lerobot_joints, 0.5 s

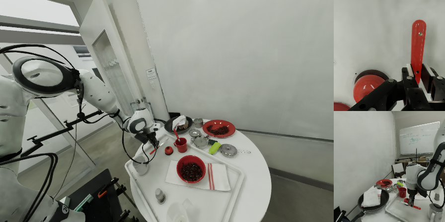R joints 15 32 -4 -127 3 159 8, 527 99 70, 0 -1 -100, -4 100 -1, 13. Camera 304 -470 592, 55 74 -38, 71 -66 -25
{"j1.pos": 14.8, "j2.pos": 32.5, "j3.pos": -3.6, "j4.pos": -127.3, "j5.pos": 3.1, "j6.pos": 158.6, "j7.pos": 7.6, "grip.pos": 16}

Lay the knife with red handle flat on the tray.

{"j1.pos": 7.3, "j2.pos": 21.3, "j3.pos": -4.2, "j4.pos": -141.0, "j5.pos": 3.9, "j6.pos": 162.0, "j7.pos": -0.2, "grip.pos": 0}
